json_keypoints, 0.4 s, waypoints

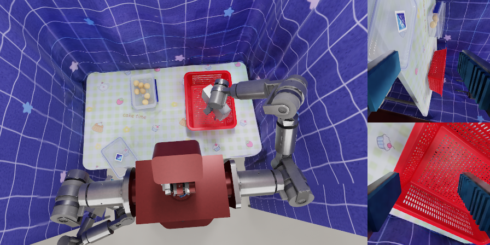R 347 -169 211, 0 0 -100, 87 50 0, 58. L 68 355 109, 89 -39 -23, 22 -9 97, 58. Camera -12 -17 1224, 30 -1 -95, -7 -100 -1
{"right": {"points": [347.2, -169.1, 331.5, 313.5, -188.8, 211.5, 381.0, -149.9, 211.5]}, "left": {"points": [-38.8, 401.6, 137.3, 76.8, 351.9, 147.4, 60.0, 358.7, 71.5]}}

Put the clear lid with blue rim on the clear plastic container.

{"right": {"points": [347.2, -169.1, 331.4, 313.8, -188.9, 211.4, 381.0, -150.1, 211.4]}, "left": {"points": [-57.5, 397.1, 68.2, 58.8, 360.2, 100.5, 55.2, 363.5, 22.2]}}
